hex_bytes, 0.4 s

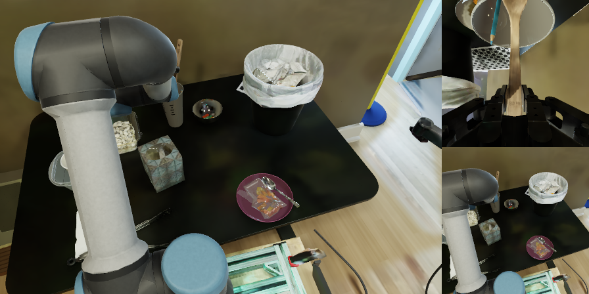R -172 611 914, 64 47 61, -69 0 73, 19. Camera 866, 0 75 66, 100 0 0

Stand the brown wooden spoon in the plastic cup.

97E7FE8C9800800800FFF
